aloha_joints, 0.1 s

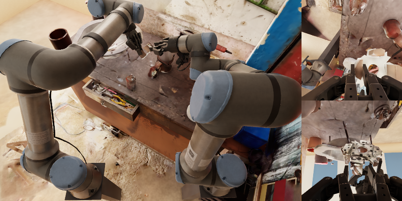R joints 84 -81 119 -166 -39 136, 593 -29 289, 48 73 -50, -83 56 2, 39. L joints 67 -60 66 -80 -122 -92, 581 42 266, -41 -41 -81, 89 -36 -28, 16. Camera -132 -8 929, 53 0 -85, -1 -100 -1
[1.167, -1.055, 1.156, -1.402, -2.137, -1.612, 0.18, 1.460, -1.416, 2.071, -2.899, -0.687, 2.381, 0.45]

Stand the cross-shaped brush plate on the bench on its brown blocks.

[1.167, -1.055, 1.156, -1.402, -2.137, -1.612, 0.00, 1.494, -1.364, 2.045, -2.957, -0.709, 2.421, 0.45]
